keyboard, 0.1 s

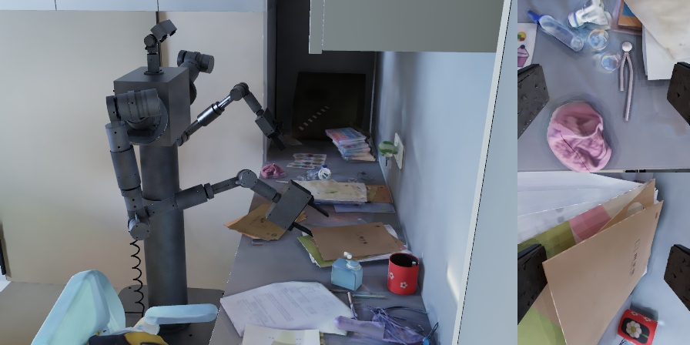R 198 793 1675, 83 56 1, 56 -83 1, 78. L 104 697 2271, 59 81 -8, -13 0 -99, 78. Camera 860, 0 34 94, 100 0 0

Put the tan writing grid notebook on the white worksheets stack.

R> a4 r2
